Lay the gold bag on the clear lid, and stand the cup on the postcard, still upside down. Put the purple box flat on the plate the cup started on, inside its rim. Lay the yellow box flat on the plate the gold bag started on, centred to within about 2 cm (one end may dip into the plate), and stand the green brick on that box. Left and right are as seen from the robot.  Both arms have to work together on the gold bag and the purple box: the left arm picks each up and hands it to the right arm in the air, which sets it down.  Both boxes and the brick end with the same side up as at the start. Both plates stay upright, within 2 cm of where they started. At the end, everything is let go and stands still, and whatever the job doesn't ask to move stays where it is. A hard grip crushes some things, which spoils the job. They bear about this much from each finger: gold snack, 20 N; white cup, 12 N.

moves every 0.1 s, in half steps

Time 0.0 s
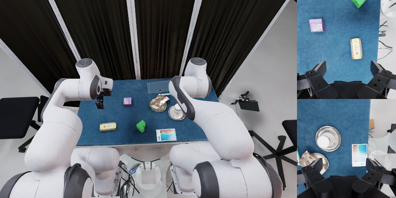C556 R553705378498600498502498400085e558619262 L431701378500600504501504400085e433620256

R502502504498504502489 L514506507500498500500
R502502508494508504489 L527512513500494500500
R503506516488514507491 L553524525500488500500
R505508524481522511500 L576534536498484500500
R507512528477524515500 L588540540498482498500
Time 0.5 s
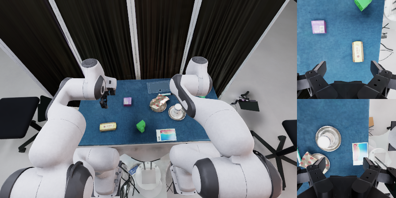C556 R554705380495600496497496400074e558618265 L436703381499600505505505400085e434619259

R507514530475526517500 L592544542496480498500
R506514532473526517500 L592544546496480498500
R504512532471528517500 L590544546496480498500
R503510526475522513500 L572534539498484498500
R503510528475522513500 L572536537498482498500
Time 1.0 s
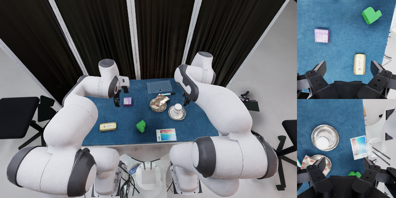C556 R555707384486598487485484402074e558614276 L450709387499600504514504401085e435615269

R503510528475524513500 L574540540498480496500
R503510528475526515500 L584544542498480496500
R503508524479522513500 L571538533496484496500
R503510524477522513500 L572544535496484498500
R503512524475524513500 L574548538496482496500
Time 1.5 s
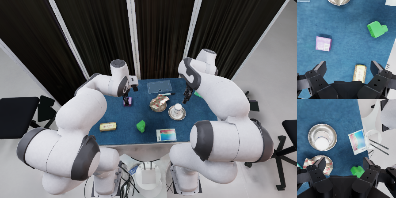C556 R556709388477595479475474407074e559612287 L461716392499600504524504403085e437613280

R503512528473526515500 L582552540498480496500
R503512524477520513500 L569546533496482498500
R503514526477520513500 L571548533496482498500
R503514528477522515500 L572550537496482498500
R503514528475526515500 L578554544498480500500
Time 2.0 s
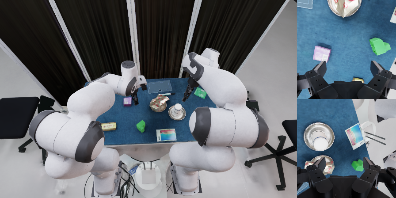C556 R557711392468591473466462414074e559611297 L473723398500600502534502406085e439612292

R503512524477522513500 L562546537498484500500
R505512526477522513500 L564550539498484502500
R503512528477522515500 L566552541498484502500
R503512530475524515500 L574556544500482502500
R503512526479520513500 L564548537500486500500
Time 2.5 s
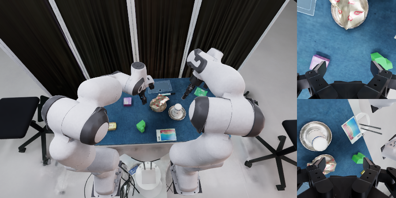C556 R558713396456584469458450424074e561612308 L486732404500600502544502410085e441613308

R505512526477520513500 L566554535498484500500
R503514528477522515500 L566558537498482500500
R503512530475526517500 L572564541498482500500
R505512526477520513500 L562556535498486500500
R505514526477520513500 L566560535498484500500
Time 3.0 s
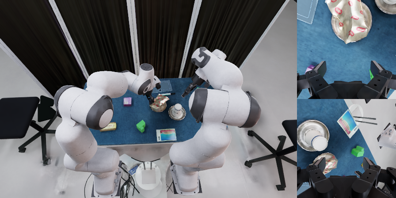C556 R558715399447578467453441435074e562614316 L496740408500600501551501414085e442617320

R505514528477522515500 L566564537500482500500
R503514530475524517500 L572568541500482500500
R505512526479520513500 L558558535500484500500
R507516526477522513500 L560562537498484500500
R505516528477522515500 L558562539500484502500
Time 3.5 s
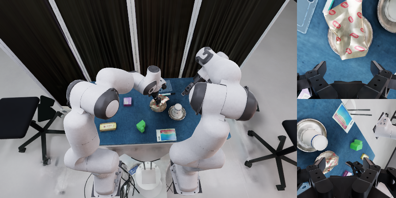C556 R559717403438571466450431447074e564616324 L507749413501600500559499419085e445623333

R503514528477522515500 L556560541500484502500
R503514524479520513500 L550554536500486502500
R505518528475522515500 L545548532500488502500
R505518530473524517500 L535542530502490502500
R507518530475526517500 L529534527502492502500
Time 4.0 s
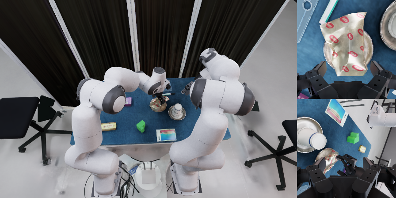C556 R559719406429562468450423461074e566620331 L515757417501600499565498424085e450630342

R509518530475524517500 L519526521502494502500
R507516526477522515500 L511518517
R505514526479518515500 L503512512
R505512524481518513500 L500508510
R503508520485512511500 L500508508
